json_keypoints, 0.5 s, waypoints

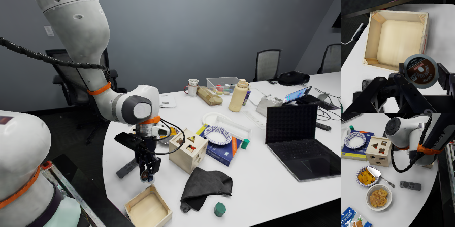R 269 -110 125, -41 -25 -87, 10 94 -32, 50. Camera 78 -348 644, 67 45 -59, 58 -82 2
{"arm": {"points": [318.2, -79.5, 230.1, 265.1, -142.6, 136.3, 272.3, -77.2, 114.0]}}

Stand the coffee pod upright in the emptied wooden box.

{"arm": {"points": [258.4, -140.7, 222.3, 196.1, -191.1, 131.8, 183.9, -164.4, 130.1]}}
